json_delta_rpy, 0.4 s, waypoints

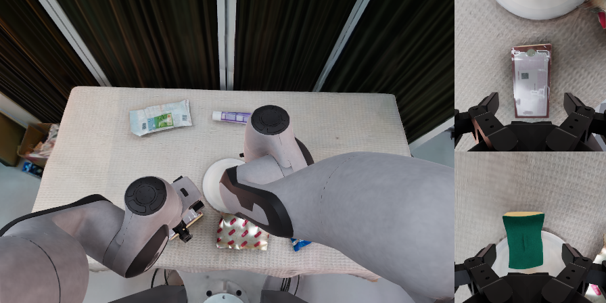R 438 -96 78, 0 -2 -100, -98 -21 0, 85. L 299 128 61, 2 4 -100, -75 -66 -4, 85. Camera 197 -30 846, 37 3 -93, 5 -100 -1

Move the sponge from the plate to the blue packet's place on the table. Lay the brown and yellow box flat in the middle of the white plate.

{"right": {"position": {"x": 6.0, "y": 6.0, "z": -37.0}, "rotation": {"roll": 0.6, "pitch": -0.3, "yaw": -0.6}}, "left": {"position": {"x": 4.8, "y": -6.4, "z": -33.3}, "rotation": {"roll": -2.1, "pitch": 0.7, "yaw": 0.9}}}
